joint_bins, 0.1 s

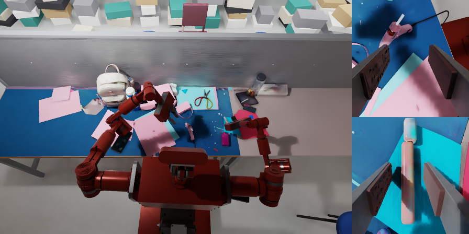R joints 135 -58 -111 -83 46 87 -6, 509 -361 22, 46 19 -87, 39 -92 0, 35. L joints -153 -96 141 -80 -69 97 34, 415 31 222, -13 -48 -87, -96 27 0, 44. Camera -156 29 1251, 50 0 -87, 4 -100 2

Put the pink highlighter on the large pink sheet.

128 128 128 128 128 127 128 0 128 128 128 128 128 128 128 121
